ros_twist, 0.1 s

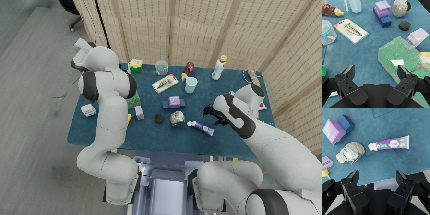R 307 -224 220, 1 34 -94, -45 -84 -31, 75. L 594 340 160, -12 -66 -74, -98 17 0, 85. Camera -113 26 1106, 47 3 -88, 8 -100 1

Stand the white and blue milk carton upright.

finished: true
